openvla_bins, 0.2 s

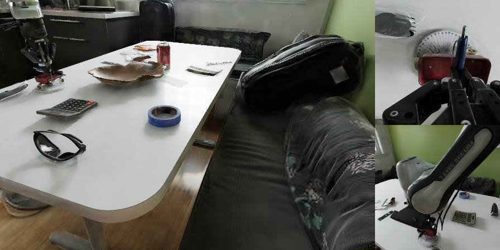R -523 -208 814, 5 88 48, 25 -48 84, 10. Camera 322, 4 -86 -51

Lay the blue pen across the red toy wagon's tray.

128 128 128 128 128 128 0
